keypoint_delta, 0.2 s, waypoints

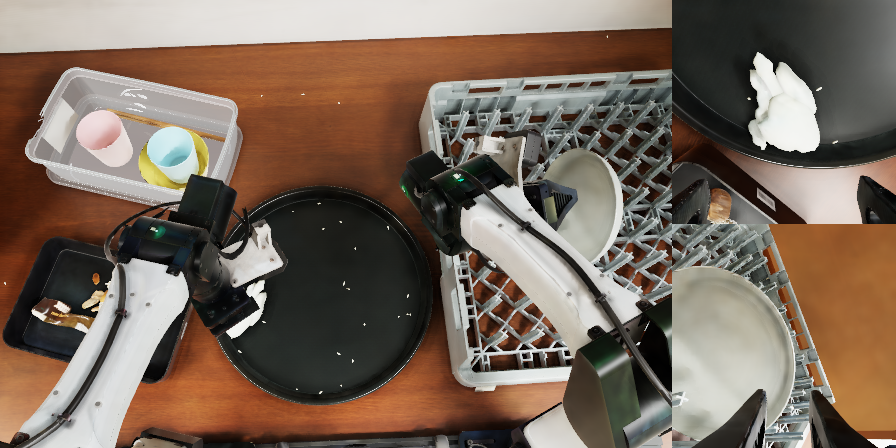R 295 672 297, 87 31 37, 44 -83 -34, 22. L -157 777 191, 7 100 5, 54 0 -84, 72. Camera 902, 0 93 36, 100 0 0

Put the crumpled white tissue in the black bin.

R500500500502496498498504501 L503573493493494473496506485
